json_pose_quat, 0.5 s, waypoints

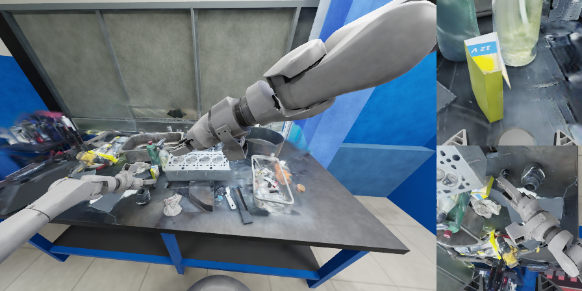R 384 149 463, 41 72 -56, -91 35 -21, 41. L 619 463 66, 73 -11 -67, -16 -99 0, 69. Base. Camera 51 26 665, 86 -1 -50, 0 -100 2
{"right": {"position": [0.384, 0.149, 0.463], "rotation": [0.432, -0.541, 0.698, 0.182], "gripper": 0.041}, "left": {"position": [0.619, 0.463, 0.066], "rotation": [0.031, 0.911, -0.072, 0.405], "gripper": 0.069}, "base": [0.000, 0.000, 0.000]}

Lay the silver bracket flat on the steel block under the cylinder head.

{"right": {"rotation": [0.433, -0.540, 0.698, 0.182]}, "left": {"position": [0.566, 0.477, 0.168], "rotation": [0.024, 0.909, -0.074, 0.409], "gripper": 0.070}}
